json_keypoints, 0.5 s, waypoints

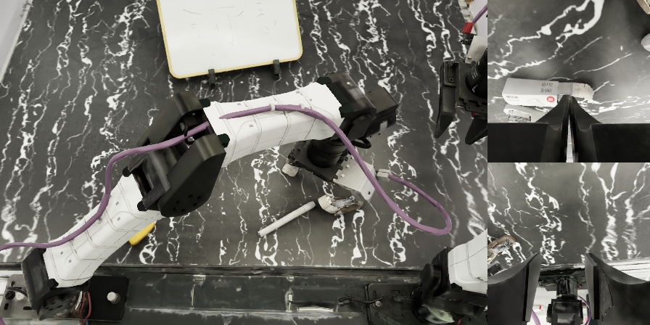R 271 -355 132, 7 0 -100, -18 -98 -1, 49. L 259 -94 24, 9 3 -100, -86 50 -7, 0. Camera -108 7 707, 47 0 -88, 2 -100 1
{"right": {"points": [263.1, -354.7, 251.2, 277.5, -320.5, 132.0, 265.3, -388.7, 131.1]}, "left": {"points": [248.0, -97.5, 143.0, 250.7, -89.1, 22.9, 267.9, -99.2, 24.2]}}

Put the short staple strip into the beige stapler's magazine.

{"right": {"points": [262.1, -354.5, 251.1, 276.9, -319.9, 132.0, 265.3, -388.8, 131.0]}, "left": {"points": [243.5, -94.9, 173.2, 248.0, -88.5, 53.0, 265.3, -98.5, 54.8]}}
